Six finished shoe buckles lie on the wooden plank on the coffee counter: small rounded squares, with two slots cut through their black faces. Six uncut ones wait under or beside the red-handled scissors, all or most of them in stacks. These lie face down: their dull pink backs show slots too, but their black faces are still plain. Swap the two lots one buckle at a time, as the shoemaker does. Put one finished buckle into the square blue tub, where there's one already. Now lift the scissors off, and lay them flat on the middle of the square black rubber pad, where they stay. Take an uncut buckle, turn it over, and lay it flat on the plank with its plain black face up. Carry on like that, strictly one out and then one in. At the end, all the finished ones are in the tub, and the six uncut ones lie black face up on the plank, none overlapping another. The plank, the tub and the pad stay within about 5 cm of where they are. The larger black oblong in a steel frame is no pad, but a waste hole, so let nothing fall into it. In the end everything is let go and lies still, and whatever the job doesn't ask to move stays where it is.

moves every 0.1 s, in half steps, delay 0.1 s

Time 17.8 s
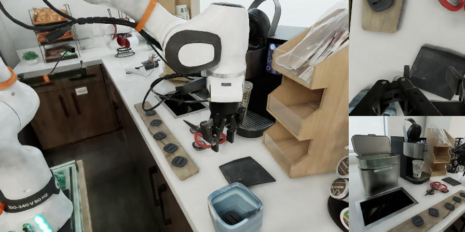C529 R524595379501600502582498557051e420473361

R477524658496514501500
R486534641496510501500
R496540625496508501500
R504542581494508499500
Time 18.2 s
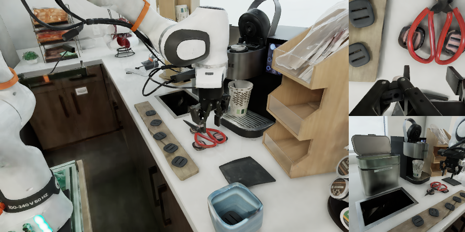C529 R520598404500600503585498553051e422475365

R508544547494506499500
R509534515494506499500
R508522499496504499500
R507510493495504497500
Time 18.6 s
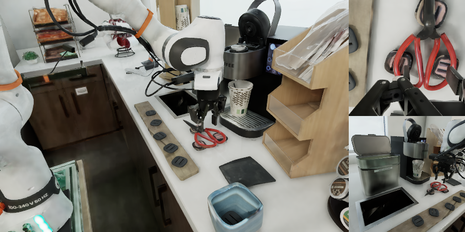C529 R520605414499600503585499552051e428477369

R505500491495504497500
R504498489493504497500
R502496489493504497500
R502496489493504497500
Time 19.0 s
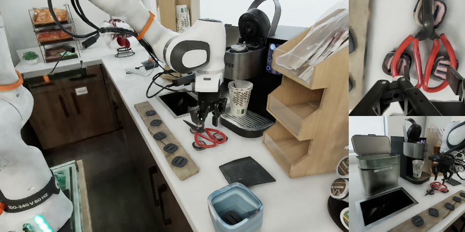C529 R520606414500600503585499552051e429478369

R501498492
R499498494
R497498496
R498498498
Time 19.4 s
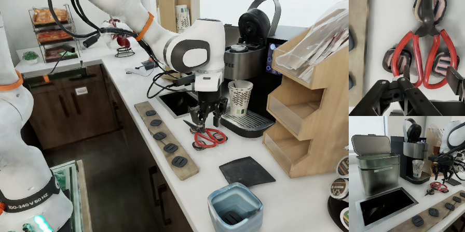C529 R521606413501600501586499551051e429478369

R498498498
R498498498
R498498498
R498498498
R498498498
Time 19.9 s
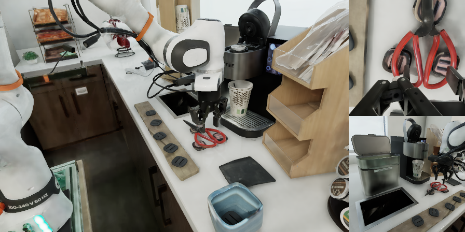C529 R521606413501600500586499551051e429478369

R498498498
R498498498
R498498498
R498498498
R496498499
R496500499
R496500499
R495500497
R495500497
R498500498
hold
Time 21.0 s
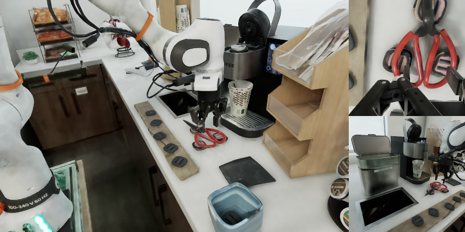C529 R521605413501600500586499551051e428478369

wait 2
R500504498
R502510498500498502500
R504520497499498504500
R506530497
R508540501
R511546502
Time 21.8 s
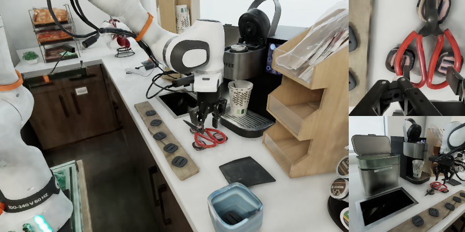C529 R520607412499600500586501551051e429478369

R513546504
R517544505
R519536505
R519528505
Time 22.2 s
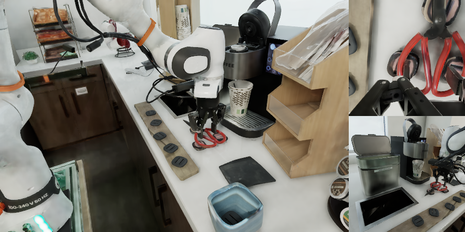C529 R519611412497600499586503551051e431479369

R519520505
R519516505
R519514505
R519514505
